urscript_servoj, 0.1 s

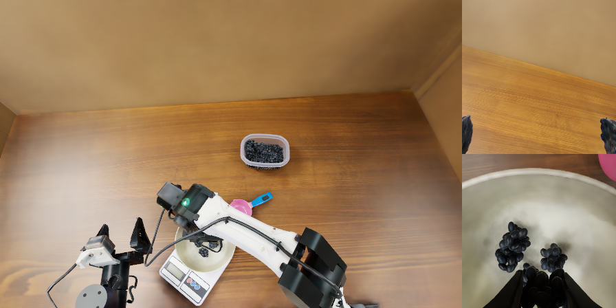R joints 53 116 96 -71 0 58, 229 57 108, -2 -2 -100, -9 -100 2, 21. L joints 4 2 2 -5 2 -14, 246 258 195, 100 3 -8, 5 -97 25, 88. Camera 71 -4 865, 47 -2 -88, -7 -100 -1
servoj([0.9282, 2.0293, 1.6706, -1.2430, 0.0030, 1.0204]) # right
rq_move(194) # right
servoj([0.0651, 0.0372, 0.0308, -0.0797, 0.0321, -0.2432]) # left
rq_move(0) # left

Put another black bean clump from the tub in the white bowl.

servoj([0.9368, 2.0469, 1.6416, -1.2031, 0.0068, 1.0365]) # right
rq_move(196) # right
